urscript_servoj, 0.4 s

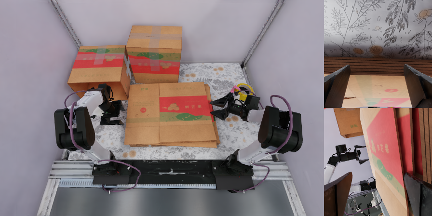R joints -19 94 33 13 -65 44, 313 -239 101, 55 77 -31, -17 -26 -95, 86. L joints 5 94 58 -54 4 -88, 276 285 57, 0 -8 -100, 100 6 -1, 86. Camera -113 29 855, 49 2 -87, 0 -100 -2
servoj([-0.3371, 1.6366, 0.5688, 0.2326, -1.1330, 0.7665]) # right
rq_move(3) # right
servoj([0.0954, 1.6437, 1.0168, -0.9473, 0.0680, -1.5334]) # left
rq_move(2) # left

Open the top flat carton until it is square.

servoj([-0.3338, 1.6296, 0.5658, 0.2198, -1.1281, 0.7805]) # right
rq_move(0) # right
servoj([0.0954, 1.6437, 1.0168, -0.9460, 0.0680, -1.5334]) # left
rq_move(0) # left
